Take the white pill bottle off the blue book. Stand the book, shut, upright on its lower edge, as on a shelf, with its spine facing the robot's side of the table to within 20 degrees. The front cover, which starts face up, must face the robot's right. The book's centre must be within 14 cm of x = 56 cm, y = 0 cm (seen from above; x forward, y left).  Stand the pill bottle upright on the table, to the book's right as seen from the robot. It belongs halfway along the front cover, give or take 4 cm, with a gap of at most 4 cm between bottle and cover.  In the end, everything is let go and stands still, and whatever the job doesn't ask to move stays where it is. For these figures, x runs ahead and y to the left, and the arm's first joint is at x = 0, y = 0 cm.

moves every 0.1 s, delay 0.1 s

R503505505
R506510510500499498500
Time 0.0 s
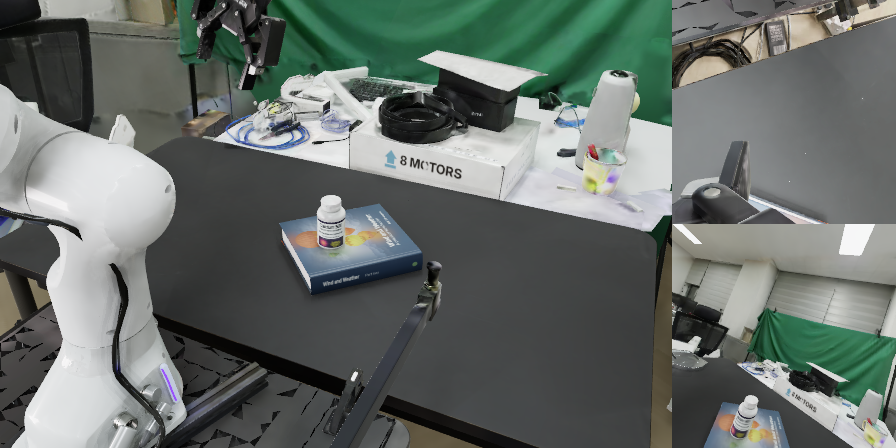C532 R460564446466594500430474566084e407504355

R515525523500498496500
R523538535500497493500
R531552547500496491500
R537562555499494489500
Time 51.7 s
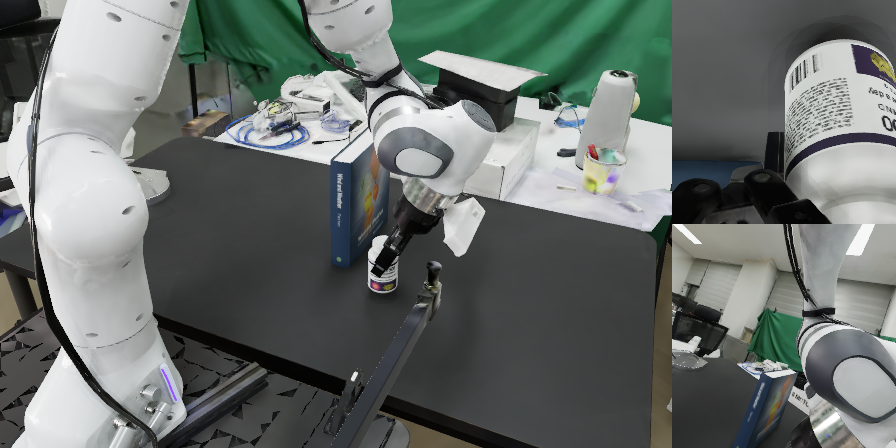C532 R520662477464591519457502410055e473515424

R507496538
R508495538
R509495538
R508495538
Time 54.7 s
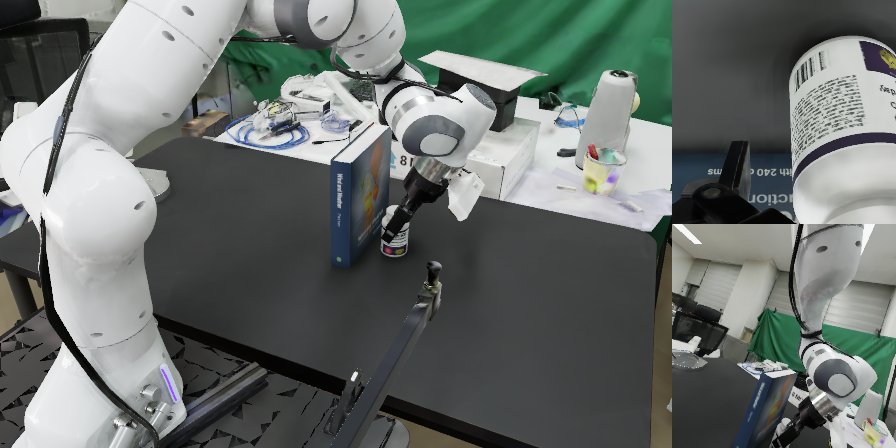C532 R528667511462591518457500410084e481534439

R499497498
R498497499
R498497499
R498498499
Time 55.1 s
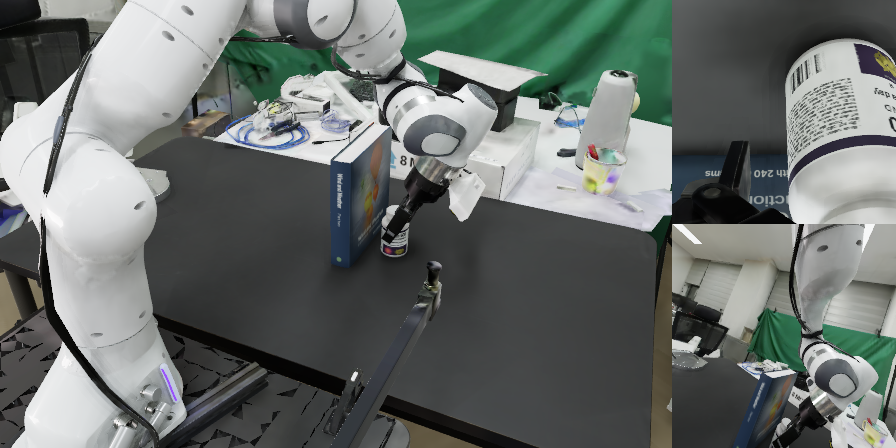C532 R528667511462591518457499410084e481534438

R498499499
R498499499
R498500499
R498500499
R498500499
hold
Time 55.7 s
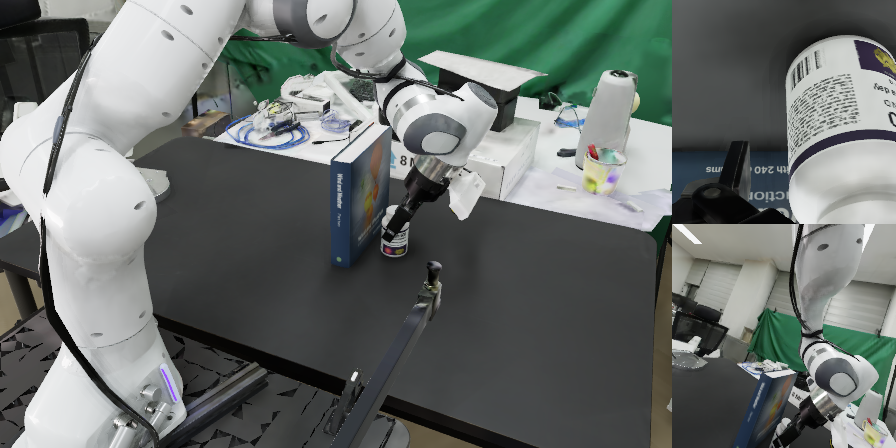C532 R528666511461591518457499410084e480534438

hold
hold
R503494499
R506488498
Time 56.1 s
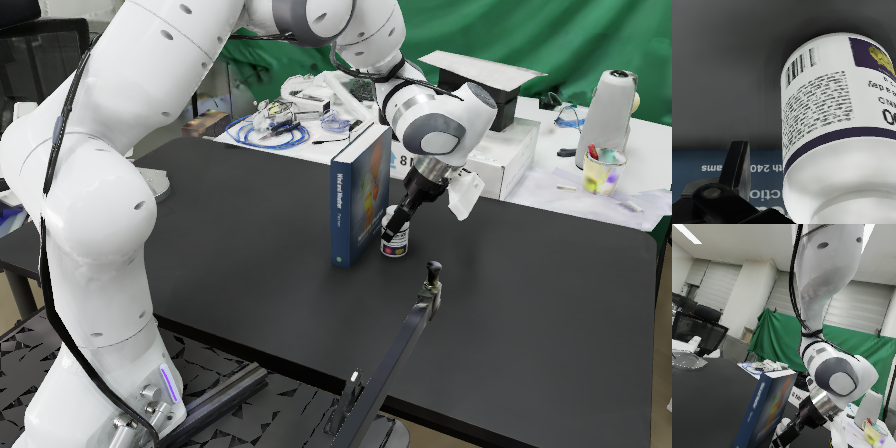C532 R527666510461591518457499410084e480533438

R513471495
R519456491
R524445488
R527439486
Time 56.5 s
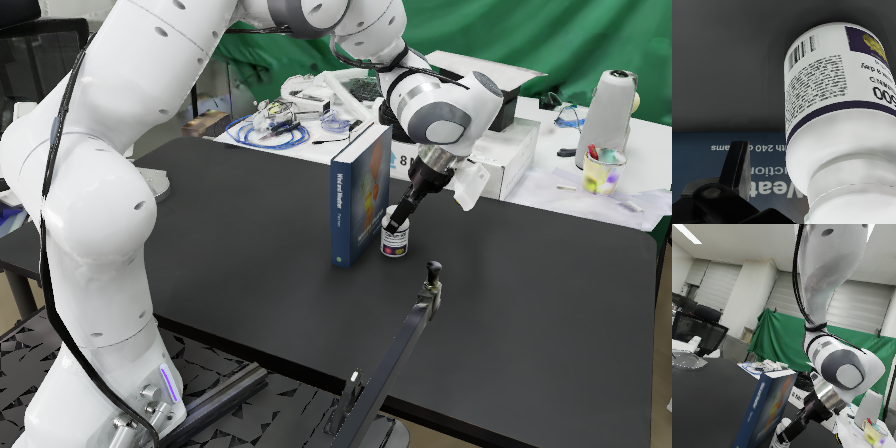C532 R531657509462591518457500410084e479529436

R524450488
R520463491
R513482495
R508495498
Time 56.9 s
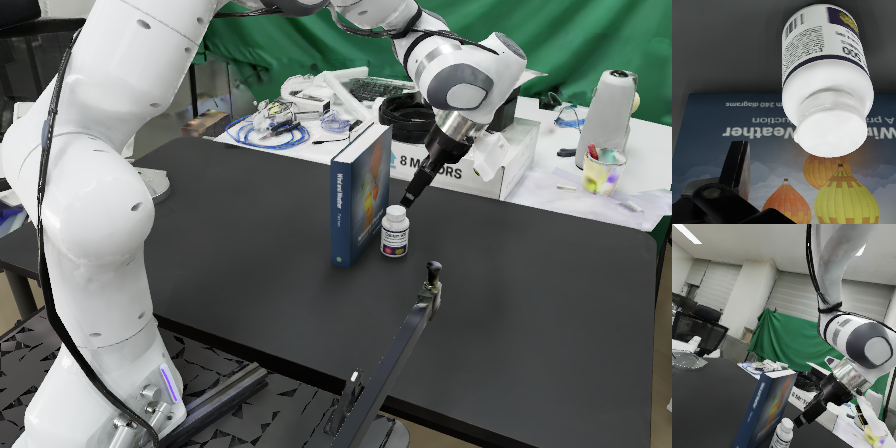C532 R536642506462590519456501410084e477523432

R506503499
R506504500
R506504500
R506504500
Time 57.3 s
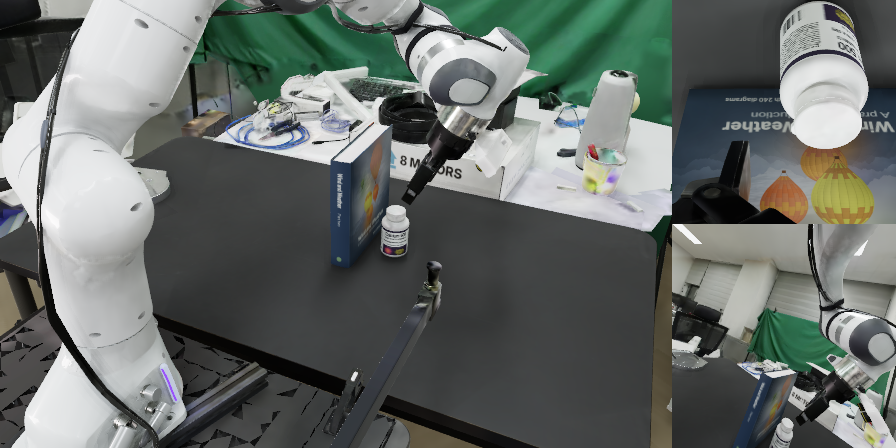C532 R536642506462590519456500410084e477523431

R506504501
R506504502
R505504502
R503503503
